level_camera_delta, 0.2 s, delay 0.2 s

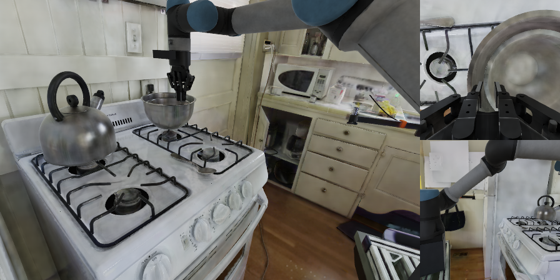R -98 176 767, 3 100 -1, -73 3 68, 17. Camera 340, 3 41 91, 100 -6 0

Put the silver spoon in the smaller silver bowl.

R502472491501510500499
